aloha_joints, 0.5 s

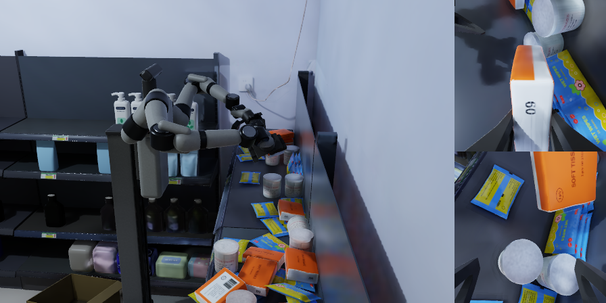R joints -50 63 -39 -102 26 -11 -72, 476 -132 185, 2 72 -69, 89 29 34, 90. L joints 37 121 72 -139 22 -2 -19, 457 50 201, 57 -64 -51, -27 45 -86, 31. Camera 473 -1756 788, -9 94 -34, 100 9 0
[0.640, 2.117, 1.248, -2.431, 0.380, -0.031, -0.333, 0.34, -0.881, 1.108, -0.680, -1.780, 0.453, -0.191, -1.253, 1.00]

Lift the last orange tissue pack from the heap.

[0.648, 1.945, 1.324, -2.458, 0.425, 0.231, -0.586, 0.00, -0.838, 1.301, -0.710, -1.881, 0.339, -0.263, -1.013, 1.00]
